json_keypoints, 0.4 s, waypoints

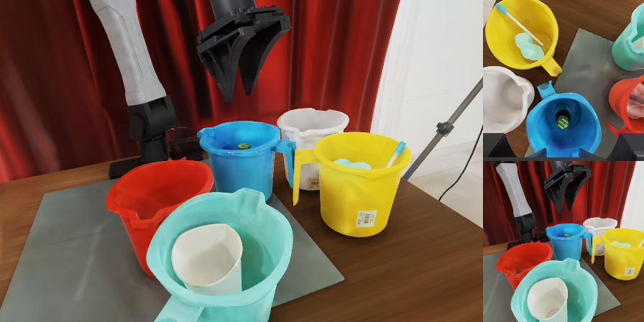R 204 138 191, 30 13 -94, 40 -92 0, 39. Camera 654 5 310, -86 25 -45, 31 95 -7
{"arm": {"points": [168.1, 122.0, 304.0, 192.3, 165.1, 190.7, 216.1, 111.0, 190.7]}}

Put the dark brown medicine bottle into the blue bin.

{"arm": {"points": [167.6, 121.6, 305.3, 191.4, 164.3, 191.8, 215.1, 110.5, 191.7]}}
